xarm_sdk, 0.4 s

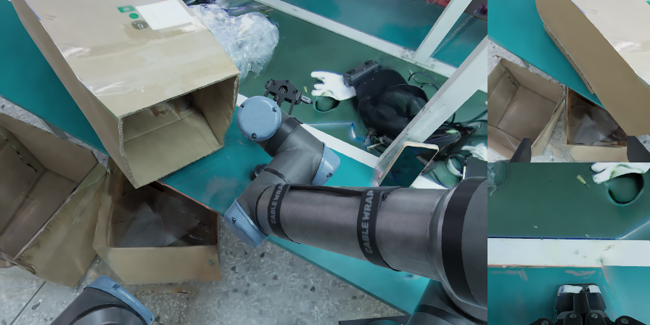R 535 -143 49, 46 -27 -84, -51 -86 -1, 2. L 376 378 433, 49 2 -87, 0 -100 -3, 88. Camera 77 9 756, 46 -8 -88, -8 -100 4
right.set_servo_cartesian([535.3, -143.4, 48.9, -179.6, -32.4, -31.2])
right.set_gripper_position(20)
left.set_servo_cartesian([376.0, 377.8, 433.1, -178.3, -29.0, -0.7])
left.set_gripper_position(850)

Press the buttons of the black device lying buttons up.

right.set_servo_cartesian([535.0, -144.4, 56.6, -180.3, -32.4, -30.8])
right.set_gripper_position(411)
